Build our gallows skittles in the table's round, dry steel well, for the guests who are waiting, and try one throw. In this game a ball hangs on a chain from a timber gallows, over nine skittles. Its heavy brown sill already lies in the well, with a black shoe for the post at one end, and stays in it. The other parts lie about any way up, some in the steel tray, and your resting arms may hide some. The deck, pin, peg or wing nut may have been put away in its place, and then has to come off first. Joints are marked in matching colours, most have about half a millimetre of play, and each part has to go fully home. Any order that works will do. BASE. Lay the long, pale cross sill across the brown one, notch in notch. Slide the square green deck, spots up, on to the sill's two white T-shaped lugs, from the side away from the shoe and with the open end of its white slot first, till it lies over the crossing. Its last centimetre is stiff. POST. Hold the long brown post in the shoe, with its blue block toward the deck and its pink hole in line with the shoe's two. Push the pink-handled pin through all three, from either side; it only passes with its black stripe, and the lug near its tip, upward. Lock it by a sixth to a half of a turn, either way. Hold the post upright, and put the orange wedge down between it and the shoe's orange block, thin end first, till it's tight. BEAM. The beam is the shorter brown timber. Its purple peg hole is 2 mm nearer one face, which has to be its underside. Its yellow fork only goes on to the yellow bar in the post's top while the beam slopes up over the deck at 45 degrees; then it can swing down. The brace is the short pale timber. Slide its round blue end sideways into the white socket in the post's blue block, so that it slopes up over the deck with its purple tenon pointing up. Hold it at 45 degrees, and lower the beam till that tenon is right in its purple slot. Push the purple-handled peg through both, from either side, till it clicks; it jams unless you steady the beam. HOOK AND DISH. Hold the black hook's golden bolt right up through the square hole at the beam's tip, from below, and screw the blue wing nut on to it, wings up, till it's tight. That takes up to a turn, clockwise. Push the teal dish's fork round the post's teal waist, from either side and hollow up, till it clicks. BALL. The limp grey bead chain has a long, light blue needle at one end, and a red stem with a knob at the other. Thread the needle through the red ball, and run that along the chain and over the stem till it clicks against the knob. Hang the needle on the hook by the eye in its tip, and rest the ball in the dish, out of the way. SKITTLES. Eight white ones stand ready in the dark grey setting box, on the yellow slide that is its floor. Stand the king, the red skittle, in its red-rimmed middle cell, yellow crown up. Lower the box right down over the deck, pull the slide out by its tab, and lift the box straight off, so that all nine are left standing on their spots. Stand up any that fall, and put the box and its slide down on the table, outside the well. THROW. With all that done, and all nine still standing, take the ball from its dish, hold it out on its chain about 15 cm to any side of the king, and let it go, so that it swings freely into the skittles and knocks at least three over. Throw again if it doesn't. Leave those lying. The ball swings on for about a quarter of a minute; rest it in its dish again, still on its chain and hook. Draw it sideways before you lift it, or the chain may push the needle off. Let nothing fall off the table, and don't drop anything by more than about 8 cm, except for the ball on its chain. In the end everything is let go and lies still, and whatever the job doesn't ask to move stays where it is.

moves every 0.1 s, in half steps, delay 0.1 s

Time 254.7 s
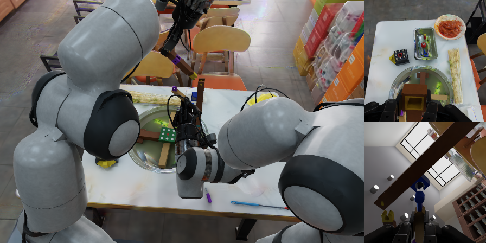C551 R503660404496483599431572509016e556574289 L484618417451587507516501599037e455583318

hold
hold
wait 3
L506504502
L510508501
L510508501
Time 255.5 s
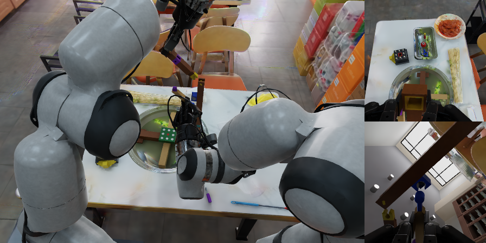C551 R503660404496483598431572509016e556574288 L485618417452587507516501599037e455583318

L508506501
L506504500
L504502500
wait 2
L506504500
L510508499
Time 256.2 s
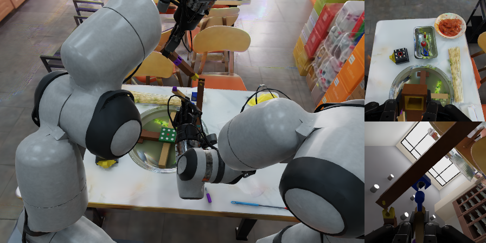C551 R503660404496483598431572509016e556574288 L485619417452587507516501599037e455584318

L508508499
L506506498
L504506500
L502504500
hold
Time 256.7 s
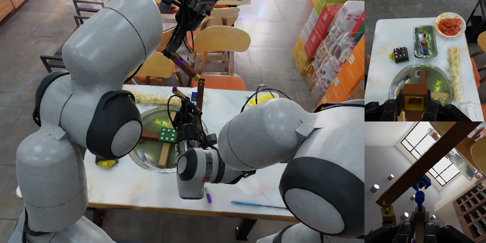C551 R503660404496483599431572509016e556574288 L487620417452587507516501599037e456584318

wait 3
L498504500
L498504498
L498504498
L498504498
L496502498
hold
L496498498
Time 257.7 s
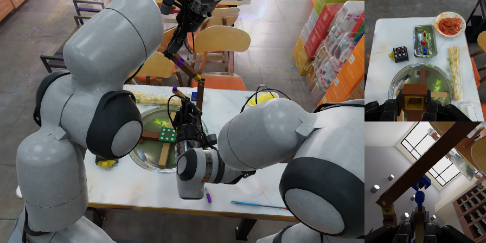C551 R503660404496483599431572509016e556574288 L487621417452587507516501599037e456584318

L496498498
L496496498
L496496498
L496496498
L498498498
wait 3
L502504498
L504506498
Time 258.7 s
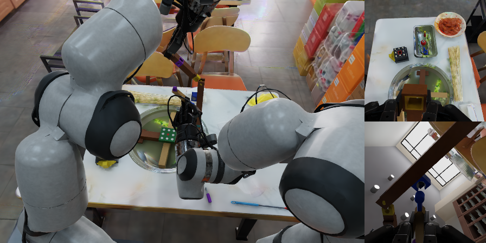C551 R503660404496483599431572509016e556574288 L487620417452587507516501599037e455584318

L506506498
L508506499
L508506499
L510508499
L512512499
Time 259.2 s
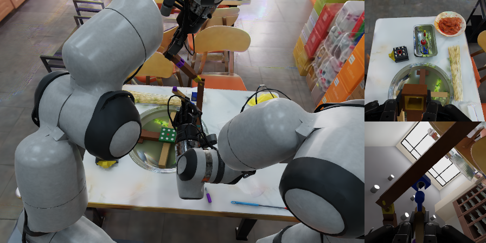C551 R503660404496483599431572509016e556574288 L488621417452587507516501599037e455583318

L512510499
L514512499
L516514499
L514512499
L516514499
